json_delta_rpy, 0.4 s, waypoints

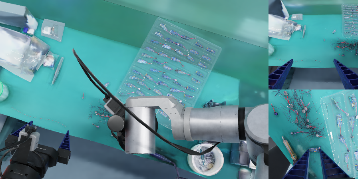R 282 -13 13, 9 9 -99, 81 -59 2, 27. L 244 228 89, 80 -10 -59, -14 -99 -2, 103. Camera 197 -15 1016, 19 2 -98, 12 -99 0

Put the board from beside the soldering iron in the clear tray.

{"right": {"position": {"x": -2.0, "y": -1.5, "z": 13.3}, "rotation": {"roll": 0.3, "pitch": 0.8, "yaw": -3.3}, "grip": 0.00}}
